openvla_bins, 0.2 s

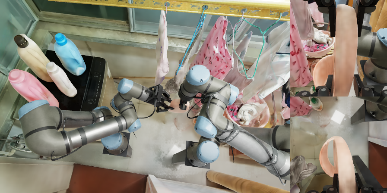R 191 32 933, 1 38 93, -18 91 -37, 25. L 152 50 1003, 84 34 41, -18 91 -38, 33. Camera 2103, 0 -37 -93

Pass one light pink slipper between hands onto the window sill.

128 128 128 128 128 128 1 128 128 128 128 128 128 1
